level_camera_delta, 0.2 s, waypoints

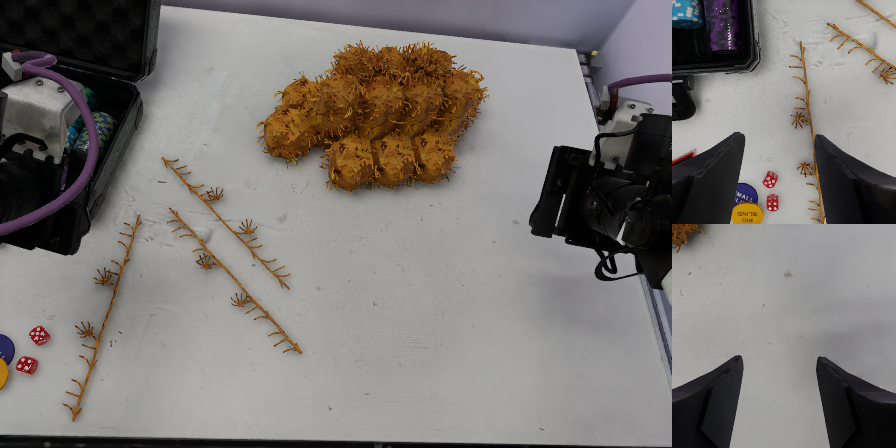R 349 564 333, 9 76 65, 99 0 -14, 55. L -224 563 300, 16 75 64, 97 0 -25, 54. Camera 717, 11 87 48, 99 -13 0

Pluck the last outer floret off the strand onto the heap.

done
